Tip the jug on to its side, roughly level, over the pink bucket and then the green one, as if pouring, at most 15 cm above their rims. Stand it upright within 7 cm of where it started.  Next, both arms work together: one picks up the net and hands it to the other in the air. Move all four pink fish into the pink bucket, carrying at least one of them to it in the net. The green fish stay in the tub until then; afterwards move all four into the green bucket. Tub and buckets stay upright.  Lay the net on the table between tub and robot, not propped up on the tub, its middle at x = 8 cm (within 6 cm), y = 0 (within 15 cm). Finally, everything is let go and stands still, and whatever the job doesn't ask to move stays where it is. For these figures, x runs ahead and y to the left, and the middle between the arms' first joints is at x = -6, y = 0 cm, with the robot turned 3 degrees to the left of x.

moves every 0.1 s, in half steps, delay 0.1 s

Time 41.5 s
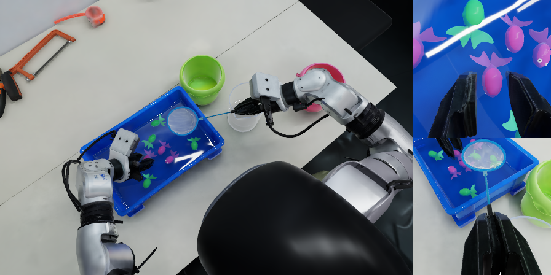C572 R517648313418556495494501600004e585622282 L463678292547577543585473456027e460624235

L501502499500502500488
L503502497500500500489
L503502500500500500491
L503500500500500500492
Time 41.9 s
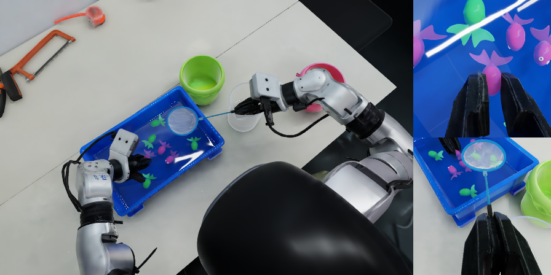C572 R517648313418556495494501600004e585622282 L463678292547577543585473455014e460624235

L499502499499500501493
L499500499499500501495
L499502499500500500495
L493474493500500500504
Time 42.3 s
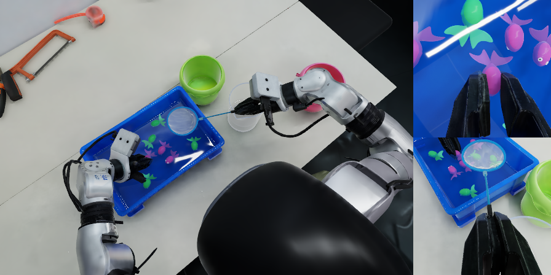C572 R517648313418556495494501600004e585622282 L464678292547578543585474455014e459623235

L485448487
L485408484
L497382492
L504370496
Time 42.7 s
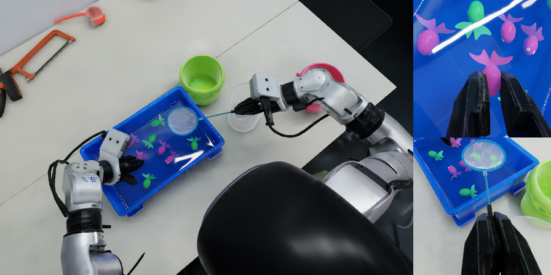C572 R517648313418556495494501600004e585622282 L459668289545579542586475456014e456619231

L507370498
L511414499
L510460498
L507490501
